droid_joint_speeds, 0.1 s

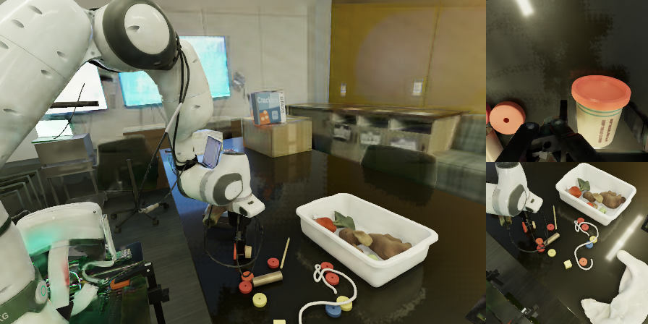R joints 18 43 3 -123 -10 166 56, 496 206 25, 0 0 -100, 44 90 0, 62. Camera 261 -432 555, 36 88 -30, 92 -40 -7

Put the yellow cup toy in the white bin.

[0.02, 0.00, -0.01, 0.01, 0.01, -0.01, 0.00, 0.34]
